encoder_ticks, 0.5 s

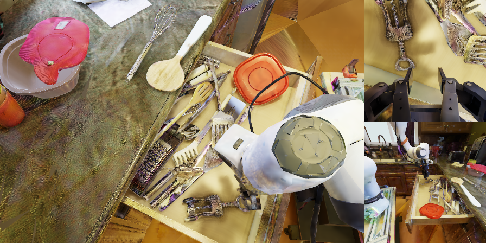R joints 45 8 -25 -138 -5 143 17, 457 151 -59, -2 -12 -99, 11 -99 11, 42. Camera 593 288 514, 3 -45 -89, -100 -7 0
2565,2145,1765,476,1990,3677,2245,42

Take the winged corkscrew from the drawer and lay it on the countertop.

2539,2178,1808,486,2079,3730,2136,42
